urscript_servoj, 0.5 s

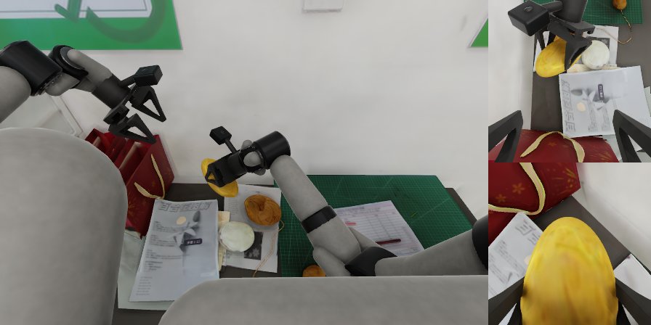R joints -2 -8 -31 -102 -13 67 -33, 527 144 168, 30 65 -70, 74 -62 -26, 65. L joints -25 71 -8 -109 19 13 -89, 503 262 353, -2 -57 -82, -100 3 0, 79. Torso joints 687. Base. Camera 62 58 685, 70 1 -71, 0 -100 -2
servoj([-0.0415, -0.1317, -0.5472, -1.7746, -0.2295, 1.1635, -0.5711]) # right
rq_move(70) # right
servoj([-0.4287, 1.2365, -0.1395, -1.9103, 0.3308, 0.2183, -1.5456]) # left
rq_move(31) # left
set_torso([0.687])
set_base([0.000, 0.000, 0.0000])

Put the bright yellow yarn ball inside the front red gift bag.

servoj([-0.0981, 0.0028, -0.5559, -1.8096, -0.1639, 0.8904, -0.8041]) # right
rq_move(84) # right
rq_move(33) # left
set_base([0.000, 0.000, -0.0001])
